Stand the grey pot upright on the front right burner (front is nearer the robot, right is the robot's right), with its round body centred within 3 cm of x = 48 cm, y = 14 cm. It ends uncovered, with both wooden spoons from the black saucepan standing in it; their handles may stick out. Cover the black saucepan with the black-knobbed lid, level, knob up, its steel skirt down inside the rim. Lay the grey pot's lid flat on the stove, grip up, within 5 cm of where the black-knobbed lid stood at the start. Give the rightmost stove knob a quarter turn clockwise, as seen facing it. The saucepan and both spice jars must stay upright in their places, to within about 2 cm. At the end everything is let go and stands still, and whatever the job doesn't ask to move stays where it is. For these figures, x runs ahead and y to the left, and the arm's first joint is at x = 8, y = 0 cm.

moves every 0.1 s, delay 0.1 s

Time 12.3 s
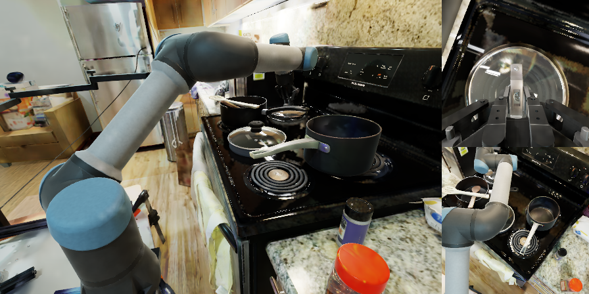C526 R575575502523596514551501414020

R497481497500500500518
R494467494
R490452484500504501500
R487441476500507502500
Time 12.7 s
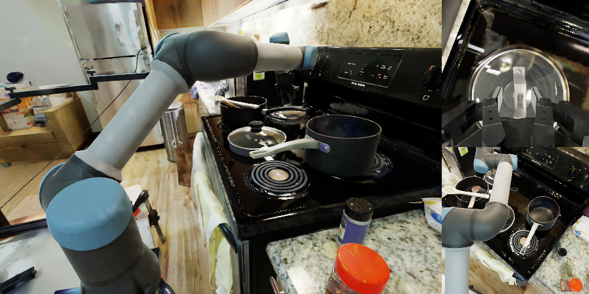C526 R575573502523596514551500414040

R486436466500511503500
R486435459500514504500
R486435454499515505500
R486435451499516505500
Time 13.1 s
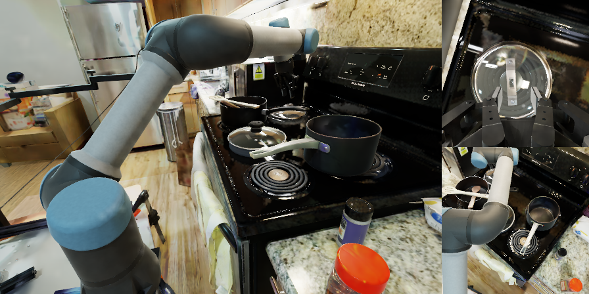C526 R572561495522597512545501411040

R489449462499513504500
R492462473500509503500
R495475484500505502500
R497484491
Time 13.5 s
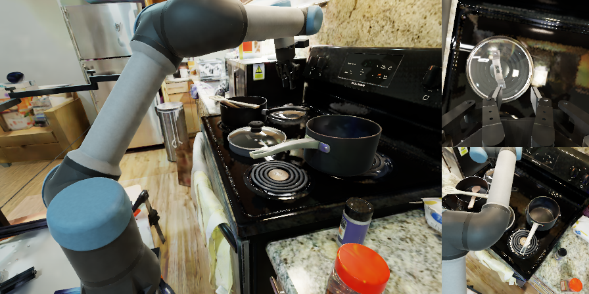C526 R569550486519598509535502406040

R498488495
R498490497
R498492498
R499493500
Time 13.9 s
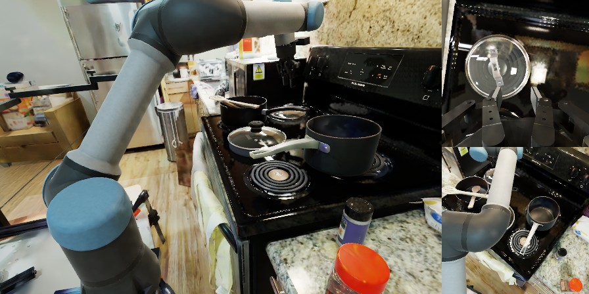C526 R569547484518598509533502406040

R500495501
R500498501
hold
hold
